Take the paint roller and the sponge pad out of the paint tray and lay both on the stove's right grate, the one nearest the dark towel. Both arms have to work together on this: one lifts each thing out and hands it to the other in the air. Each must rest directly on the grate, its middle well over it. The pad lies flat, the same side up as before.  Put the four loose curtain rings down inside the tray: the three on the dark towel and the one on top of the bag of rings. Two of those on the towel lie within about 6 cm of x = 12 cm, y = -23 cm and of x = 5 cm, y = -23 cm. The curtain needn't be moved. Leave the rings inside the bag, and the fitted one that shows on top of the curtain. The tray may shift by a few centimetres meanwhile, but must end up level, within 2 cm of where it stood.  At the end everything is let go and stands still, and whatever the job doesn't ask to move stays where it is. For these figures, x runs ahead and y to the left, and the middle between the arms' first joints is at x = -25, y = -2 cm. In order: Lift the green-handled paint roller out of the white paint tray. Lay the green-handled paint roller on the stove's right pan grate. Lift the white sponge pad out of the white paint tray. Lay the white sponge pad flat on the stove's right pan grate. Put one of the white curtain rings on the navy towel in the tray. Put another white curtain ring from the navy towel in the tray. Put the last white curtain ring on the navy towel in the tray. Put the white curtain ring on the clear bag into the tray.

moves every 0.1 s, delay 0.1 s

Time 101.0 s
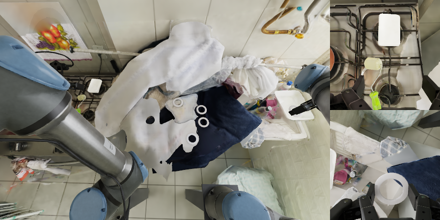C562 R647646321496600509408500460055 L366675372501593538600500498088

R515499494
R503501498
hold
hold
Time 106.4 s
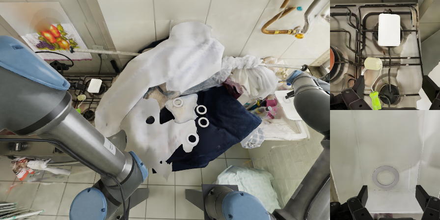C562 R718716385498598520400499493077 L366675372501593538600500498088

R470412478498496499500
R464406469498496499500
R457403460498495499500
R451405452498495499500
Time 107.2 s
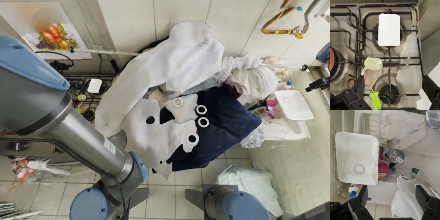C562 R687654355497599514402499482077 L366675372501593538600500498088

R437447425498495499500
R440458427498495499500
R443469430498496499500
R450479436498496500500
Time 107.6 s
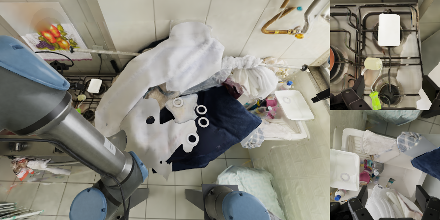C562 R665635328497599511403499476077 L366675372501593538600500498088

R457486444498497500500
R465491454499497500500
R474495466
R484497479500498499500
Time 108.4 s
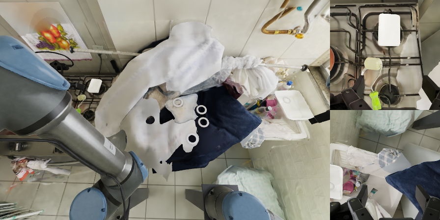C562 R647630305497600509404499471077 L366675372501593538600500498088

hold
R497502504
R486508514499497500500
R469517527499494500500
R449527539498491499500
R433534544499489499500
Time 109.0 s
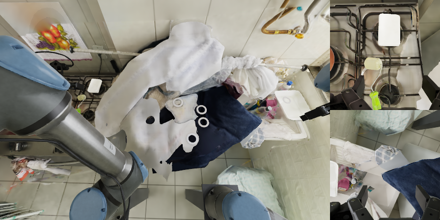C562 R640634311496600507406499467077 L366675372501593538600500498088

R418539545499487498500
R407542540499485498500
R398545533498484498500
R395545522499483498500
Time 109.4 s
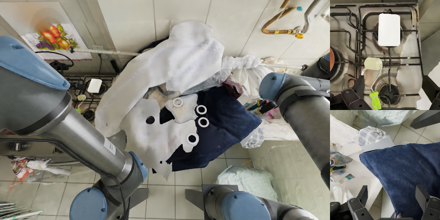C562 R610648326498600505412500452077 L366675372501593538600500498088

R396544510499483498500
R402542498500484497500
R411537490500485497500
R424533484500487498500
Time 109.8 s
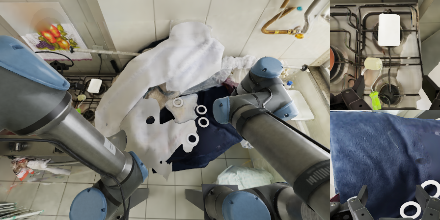C562 R573664329500600504424502435077 L366675372501593538600500498088

R439526482500489499500
R456520484501492499500
R473512489501495499500
R489505495
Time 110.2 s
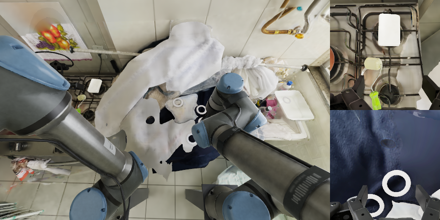C562 R552673323501600504434504425077 L366675372501593538600500498088

R497501499
hold
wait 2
R500505500
R500510500
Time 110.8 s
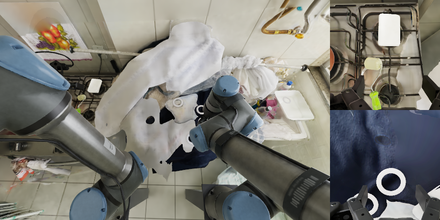C562 R550674323501600505435504424077 L366675372501593538600500498088

R500513500
R500512500
R500500500
R500500500
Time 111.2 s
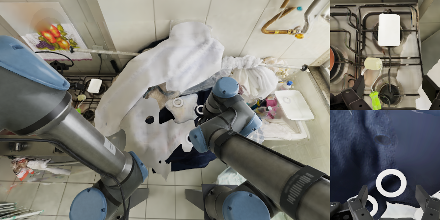C562 R550677323501600505435504424077 L366675372501593538600500498088

R500490500
R500498500
hold
hold
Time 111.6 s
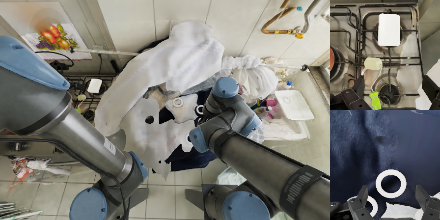C562 R550676323501600505435504424077 L366675372501593538600500498088

R500504501
R500508501
R500511500500500501500
R500511500
R500509500
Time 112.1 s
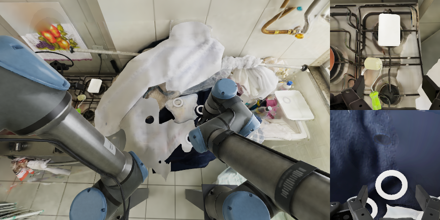C562 R550678323501600505435504425077 L366675372501593538600500498088

R500508500
R501507500
R501506500
R500503500
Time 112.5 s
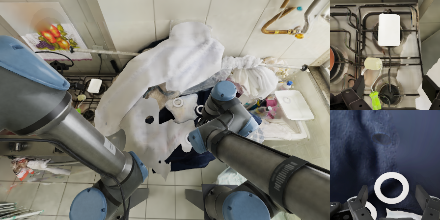C562 R550681323500600505435504424077 L366675372501593538600500498088

hold
hold
hold
R500501499499500500470
R500500500499500500470
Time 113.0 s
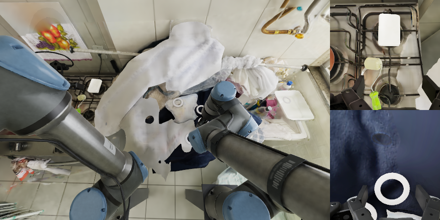C562 R550681323500600505434504425076 L366675372501593538600500498088

R500500500499500500472
R501500501500500500488
R501499501501500500490
R500499501501500500490
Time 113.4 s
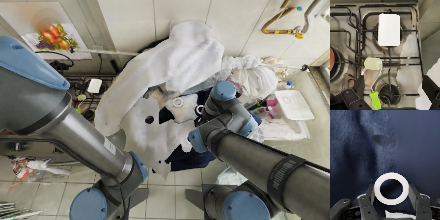C562 R550681323500600504435503424056 L366675372501593538600500498088

R500500500500500500490
R500500500
hold
hold
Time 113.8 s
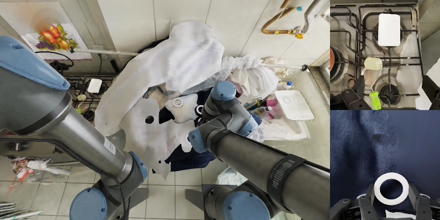C562 R550681323500600504435503424056 L366675372501593538600500498088

hold
hold
R501494500
R501488500
R500483501
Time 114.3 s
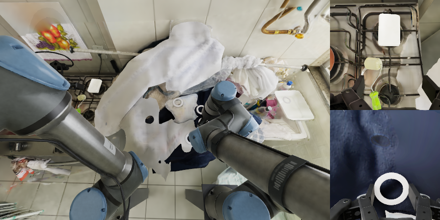C562 R550680322500600504435503424056 L366675372501593538600500498088

R500486501
R500492501
R500497501
hold
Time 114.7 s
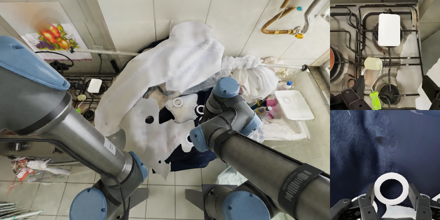C562 R550676322500600504435503424056 L366675372501593538600500498088

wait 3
R504498501499501500490
R518491505499504500490
R538481509500509501490
R559471511501513502490
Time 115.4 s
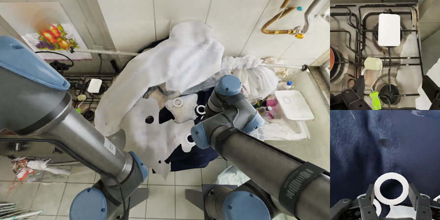C562 R554674324500600503432502426056 L366675372501593538600500498088

R576462507501516502490
R588455500501518502490
R596450489501520502490
R597448477501521503490
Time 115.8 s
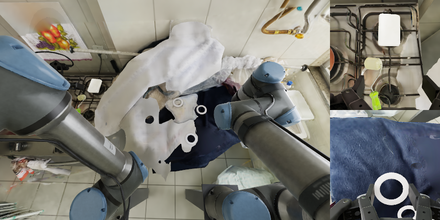C562 R581660325498600504419501442056 L366675372501593538600500498088

R592448466502520503490
R582451459502518502490
R567457458502515501490
R550467463501512500490
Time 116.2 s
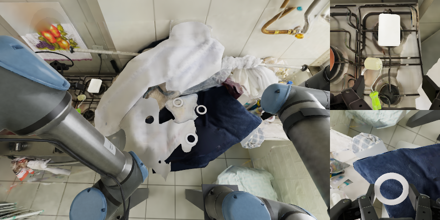C562 R611644315496600507408499461056 L366675372501593538600500498088

R530479475501508500490
R513490488501503500490
R503497497
hold
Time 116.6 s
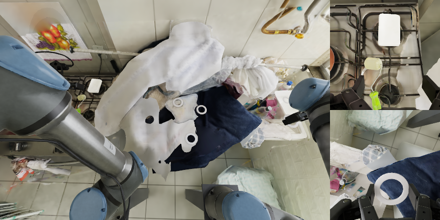C562 R624635305497600508404500471056 L366675372501593538600500498088

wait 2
R502500503
R507499511500501500490
R516498524500502500490
R525499538501503501490
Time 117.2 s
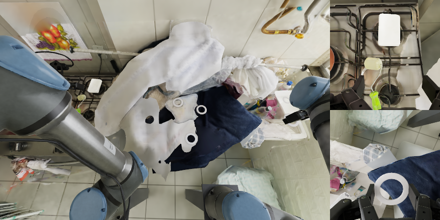C562 R626635307497600509404500472056 L366675372501593538600500498088

R535501550502503501490
R543506560502503501490
R552514567502504500490
R560524572502504500490
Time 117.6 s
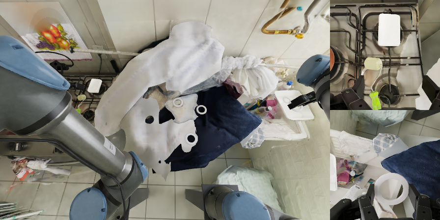C562 R639636326496599511403499475056 L366675372501593538600500498088

R567534573502505501490
R573546574502505501490
R576558570502505501490
R578571565502505500490
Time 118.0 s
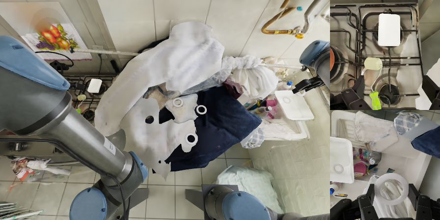C562 R663649352497599514402499482056 L366675372501593538600500498088

R578581556502505501490
R576589547503505501490
R571593537503504501490
R564596528502504500490
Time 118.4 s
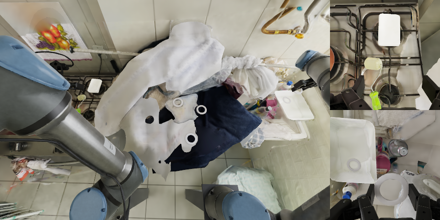C562 R691677372497598517401499488056 L366675372501593538600500498088

R557594518502504500490
R548589510502504500490
R539579504502503500490
R530566501501503500490
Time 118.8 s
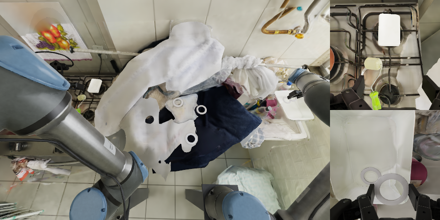C562 R711710379498598520400499493056 L366675372501593538600500498088

R521550498
R513532498
R505515499
R501504500
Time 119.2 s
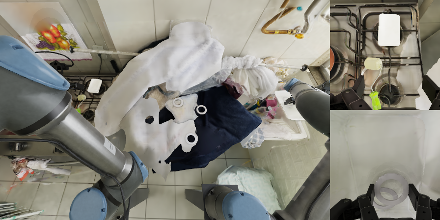C562 R718727378498598521400499495056 L366675372501593538600500498088

hold
hold
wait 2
R500500500500500500520
R500500500500500500520
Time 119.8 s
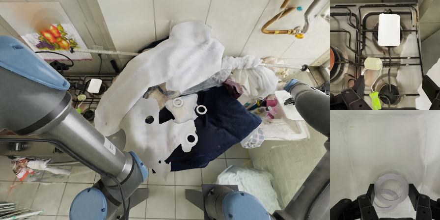C562 R718727378498598521400499495056 L366675372501593538600500498088

R500500500500500500520
R500500500500500500510
hold
hold
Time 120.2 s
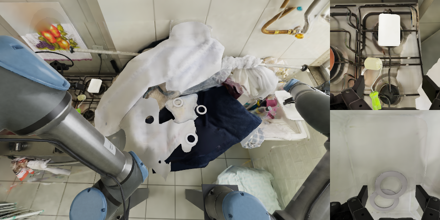C562 R718727378498598521400499495077 L366675372501593538600500498088

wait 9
R499496500
R495483498500498500500
R488462496499495499500
R480441492498492499500
R472426487498490499500
R465414479498489499500
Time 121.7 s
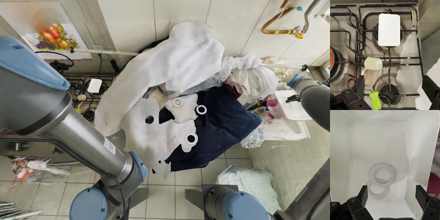C562 R713713376497598519401500488077 L366675372501593538600500498088

R456408471498487498500
R449406463497486498500
R443408454497485499500
R438413446497484499500
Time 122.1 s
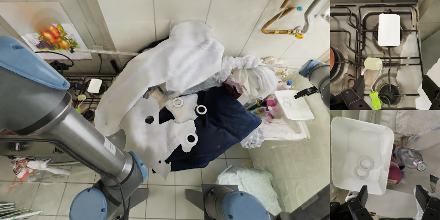C562 R697681365496599516404501472077 L366675372501593538600500498088

R435421439497484499500
R435432435497485498500
R438443435497486499500
R442456437497487499500
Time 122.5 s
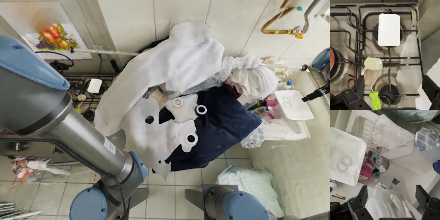C562 R674654343495599511411500455077 L366675372501593538600500498088

R449466442498488500500
R458476450498491499500
R468484462499493499500
R480491477499496499500
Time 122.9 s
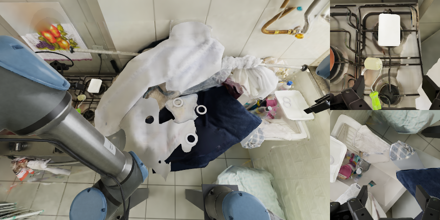C562 R656642322494600507418499443077 L366675372501593538600500498088

R491496490
R498499497
hold
hold
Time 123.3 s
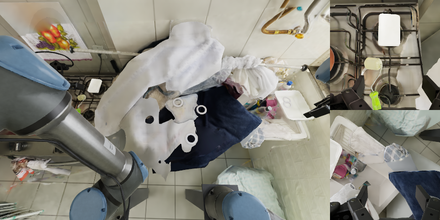C562 R653640318494600507420500441077 L366675372501593538600500498088

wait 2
R495499503500498500500
R481497509500494500500
R459494518499489500500
R438491523499484499500
R421490525498480499500
R409489522499476498500
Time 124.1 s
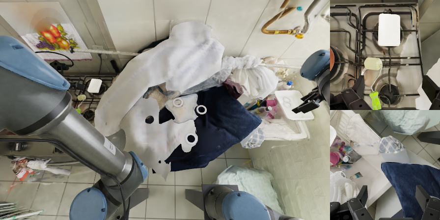C562 R637638325494600505429499429077 L366675372501593538600500498088

R402489516498473498500
R399490508499472497500
R401492499498471498500
R407494491499472498500
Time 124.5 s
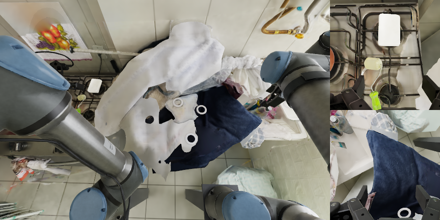C562 R602634330496600501456499410077 L366675372501593538600500498088

R417496484499473498500
R429497481500477497500
R443498481500480498500
R459499484500485498500
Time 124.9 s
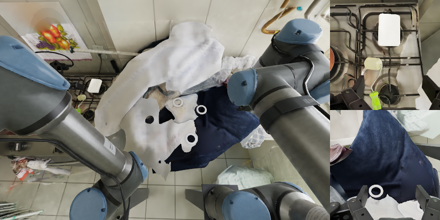C562 R572633324499600500487499401077 L366675372501593538600500498088

R476500489500490499500
R489500495500496499500
R497500499
hold
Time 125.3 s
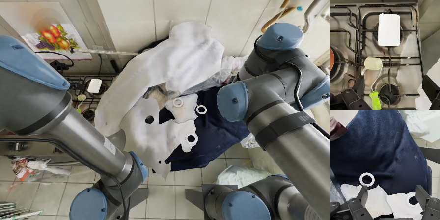C562 R564633321500600500499500400077 L366675372501593538600500498088

hold
hold
R498506505
R492519516
R484539530501500499500
